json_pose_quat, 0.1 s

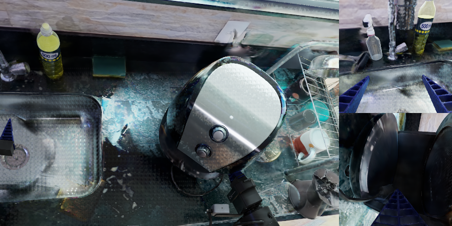R 308 -417 87, 92 30 -24, 20 16 97, 0. L 438 214 103, 95 -15 -28, -16 -99 1, 103. Camera 146 -19 866, 36 -28 -89, -11 -96 26
{"right": {"position": [0.308, -0.417, 0.087], "rotation": [0.384, 0.433, 0.657, 0.483], "gripper": 0.000}, "left": {"position": [0.438, 0.214, 0.103], "rotation": [0.051, 0.797, -0.061, 0.599], "gripper": 0.103}}

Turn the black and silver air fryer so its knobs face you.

{"right": {"position": [0.309, -0.428, 0.088], "rotation": [0.386, 0.431, 0.660, 0.480]}}
